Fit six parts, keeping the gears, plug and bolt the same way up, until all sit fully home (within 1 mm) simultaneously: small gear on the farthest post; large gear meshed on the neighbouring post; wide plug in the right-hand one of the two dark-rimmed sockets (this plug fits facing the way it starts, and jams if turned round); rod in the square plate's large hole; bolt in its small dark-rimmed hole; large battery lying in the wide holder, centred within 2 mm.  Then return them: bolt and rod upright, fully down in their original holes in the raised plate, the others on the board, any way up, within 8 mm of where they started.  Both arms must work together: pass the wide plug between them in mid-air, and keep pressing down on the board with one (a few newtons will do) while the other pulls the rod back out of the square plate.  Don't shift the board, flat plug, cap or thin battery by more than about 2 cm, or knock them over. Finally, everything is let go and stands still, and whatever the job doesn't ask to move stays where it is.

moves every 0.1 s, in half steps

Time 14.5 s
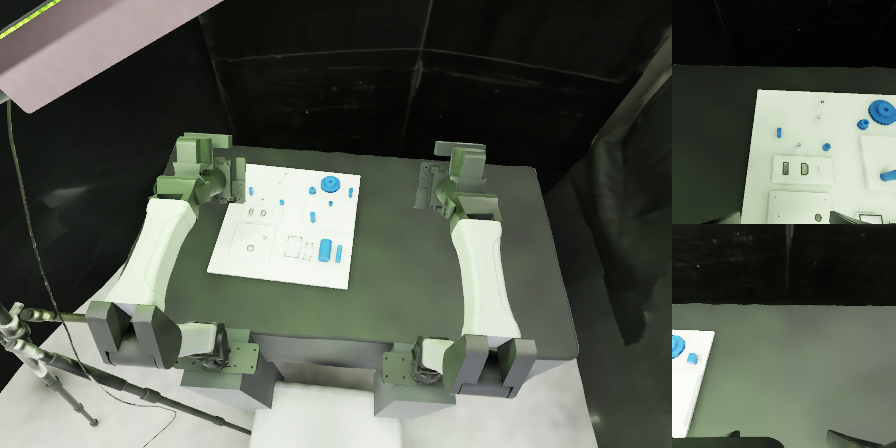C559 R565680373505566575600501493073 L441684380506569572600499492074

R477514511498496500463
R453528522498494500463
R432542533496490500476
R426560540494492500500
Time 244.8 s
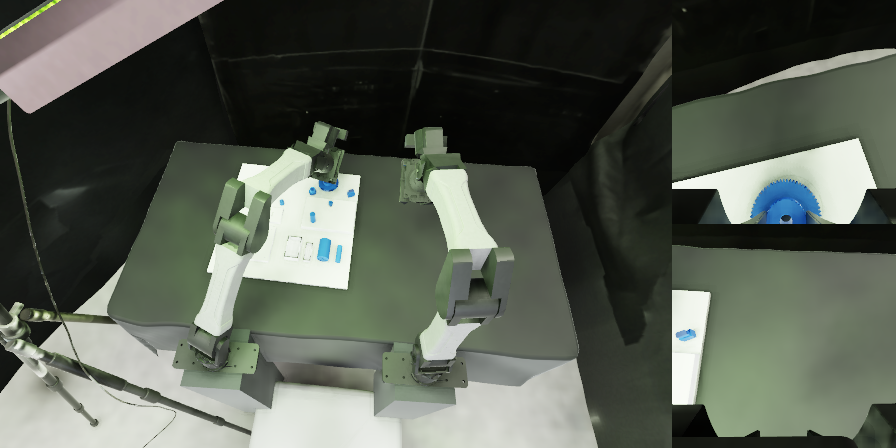C559 R555699383502587550600500495040 L500726423522579557594498466030

L510514503
L510510503
L512504503
L512498505
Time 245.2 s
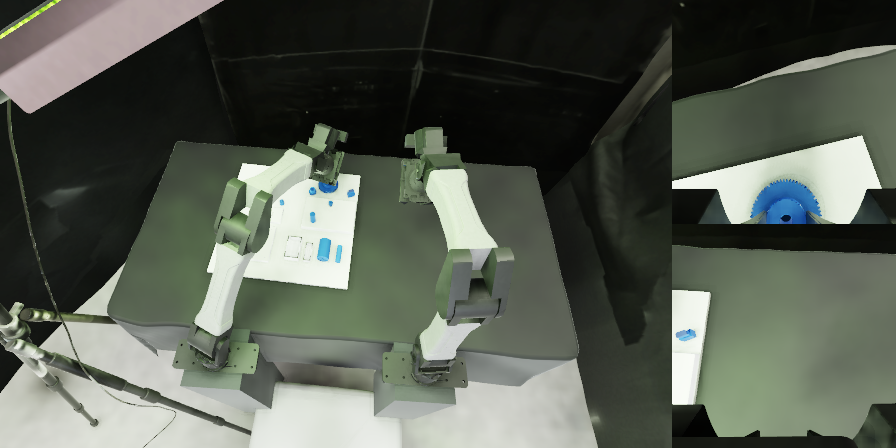C559 R555699383502587550600500495040 L500728423522580556594499466030

L512498503
L512498505
L510498505
L508498504
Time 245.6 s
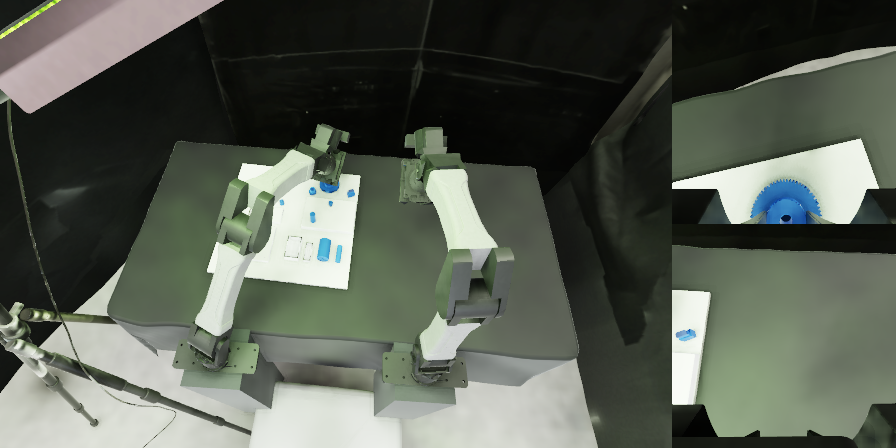C559 R555699383502587550600500495040 L501728423520579558594500467030

L504498502
hold
hold
hold
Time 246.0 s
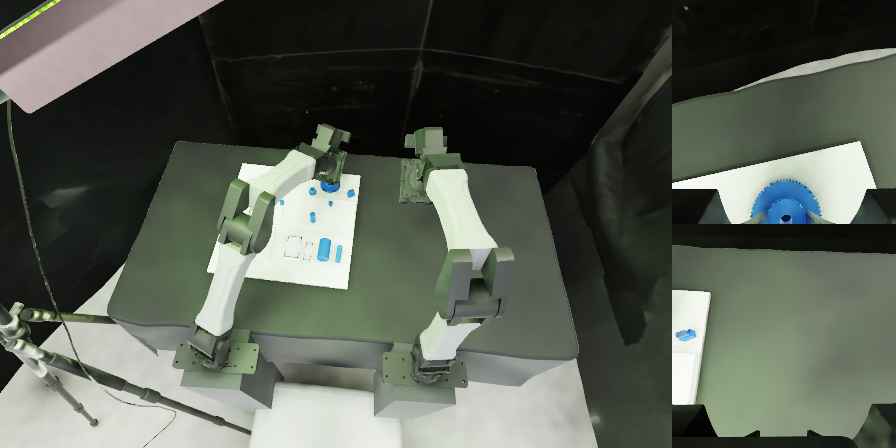C559 R555699383502587550600500495040 L502728423520579558595500467030

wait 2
L500496500500500500526
L500496500500500500526
L500496500500500500525
L498500498498500500506
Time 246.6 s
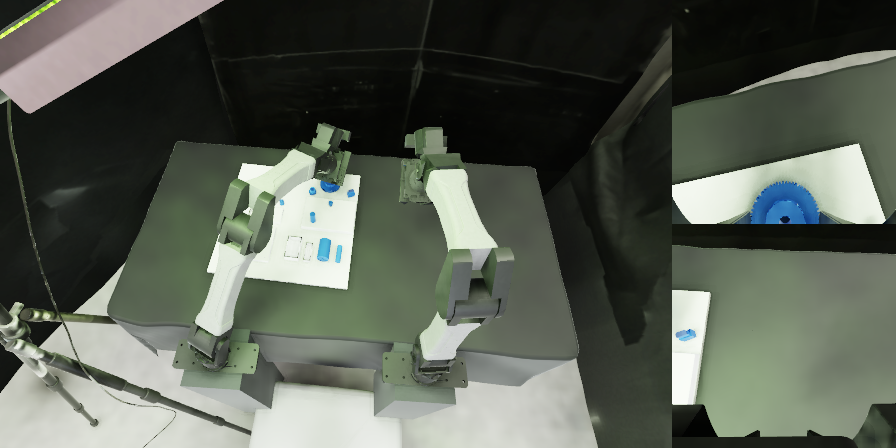C559 R555699383502587550600500495040 L502727424520579559595500467057

L498490498500500500500
L500476498502500498500
L500466500506500496500
L500454500508500496500
L492438498506500496500
L484422495504500498500
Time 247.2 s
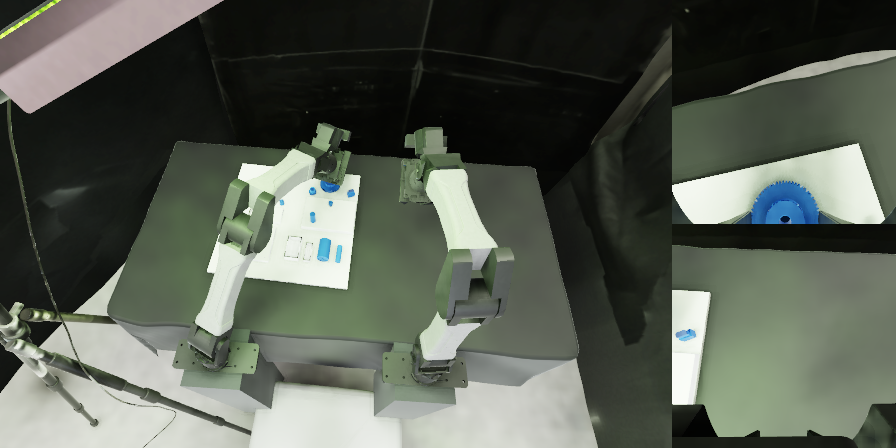C559 R555699383502587550600500495040 L502727423520579558595500467056

L474396491
L466374492504500498500
L461360486504502498500
L453354486504502500500
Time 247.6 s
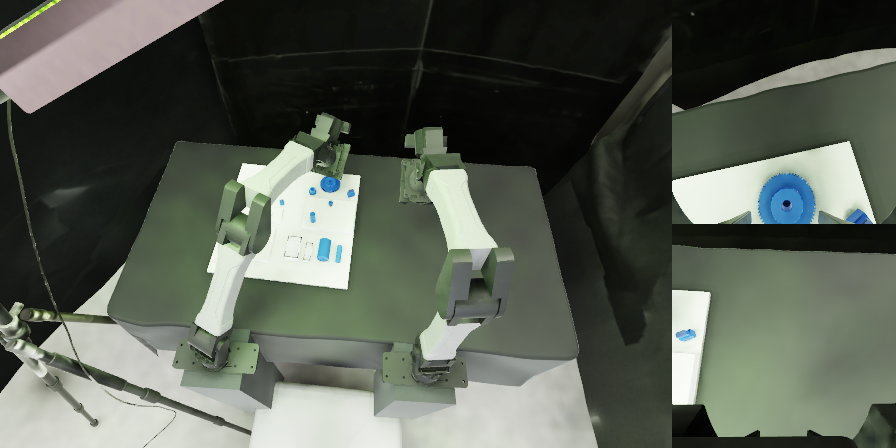C559 R555699383502587550600500495040 L500717422519580557595501468056

L455384486
L463418486
L471450483
L479464485
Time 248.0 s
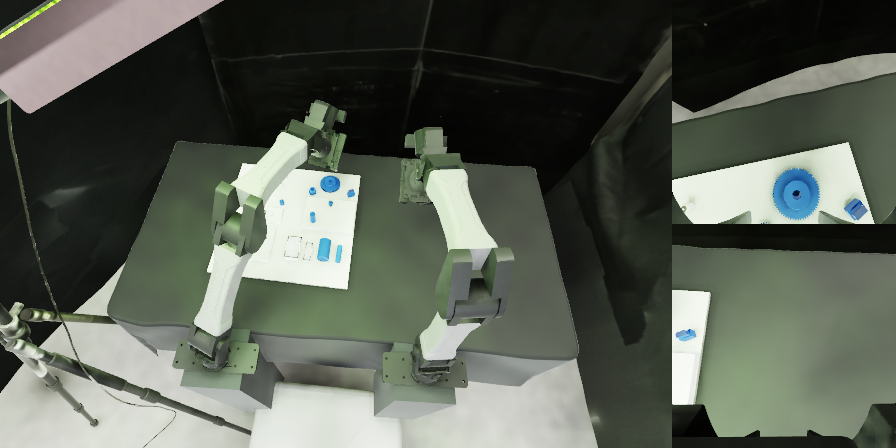C559 R555699383502587550600500495040 L497709422518580557595501468056

L482462491
L484460495
L488458497504502496500
L490462499504502496500
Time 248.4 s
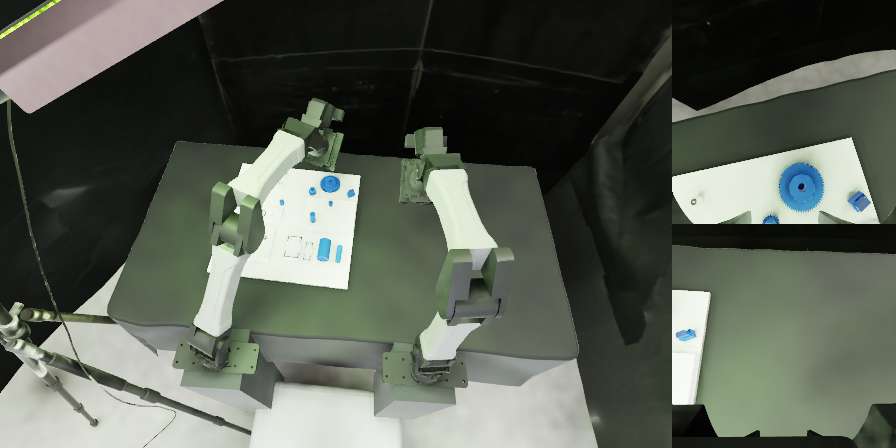C559 R555699383502587550600500495040 L495706421518580557595502468056

L498476500
L504492500
L506504500
L504510498
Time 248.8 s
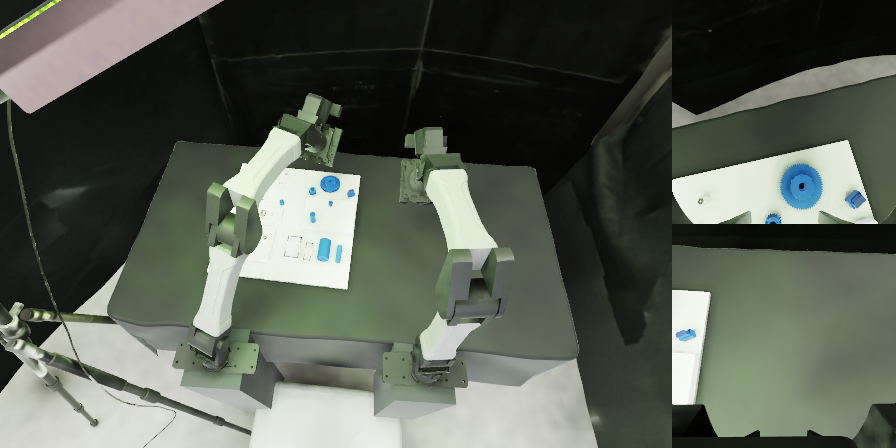C559 R555699383502587550600500495040 L495703421519579558594501467056

L504508500
L504508502
L502508502
L502508502
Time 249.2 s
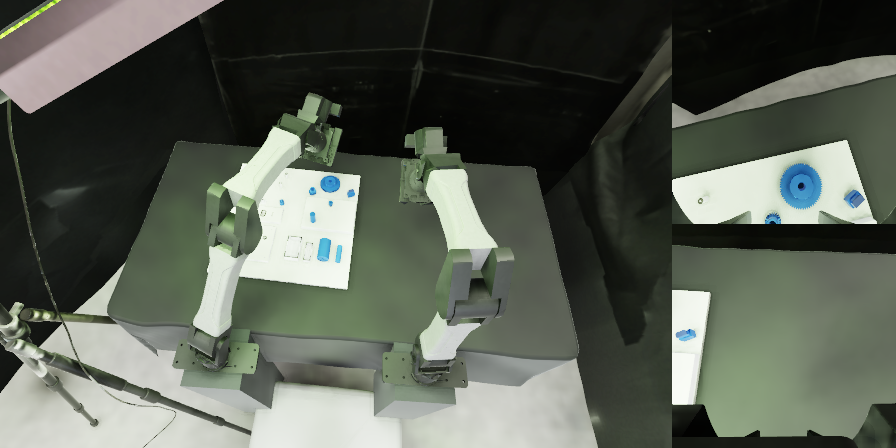C559 R555699383502587550600500495040 L495703421520579558594501467056

L502510500
L502510500
L502510500
L502510500
L502510500
L502510500
L502510500
L500510502
L500510502
L500508502
L500508502
L500508502
L500508502
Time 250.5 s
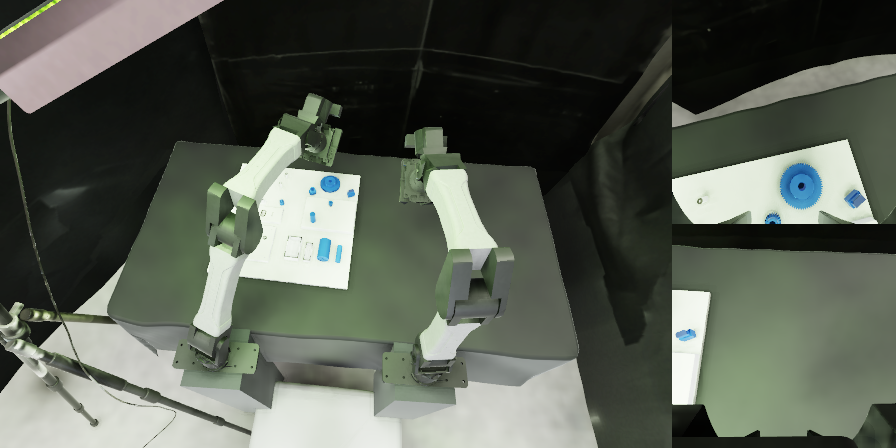C559 R555699383502587550600500495040 L495703421520579558594501467056

done
